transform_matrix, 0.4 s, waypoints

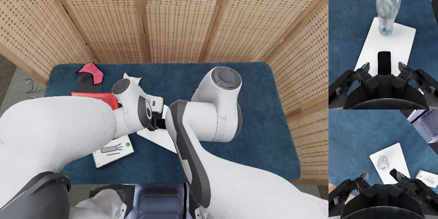R 385 -116 220, 6 6 -100, -69 73 0, 85. L 406 39 89, -2 -34 -94, -100 7 0, 85. Camera 155 -5 857, 37 2 -93, 5 -100 0
right matrix: -0.726 -0.685 0.062 0.385 -0.683 0.728 0.058 -0.116 -0.085 0.000 -0.996 0.220; gripper: 0.085
left matrix: -0.070 -0.997 -0.022 0.406 -0.937 0.073 -0.341 0.039 0.341 -0.003 -0.940 0.089; gripper: 0.085

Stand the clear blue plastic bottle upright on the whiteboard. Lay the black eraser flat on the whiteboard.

done
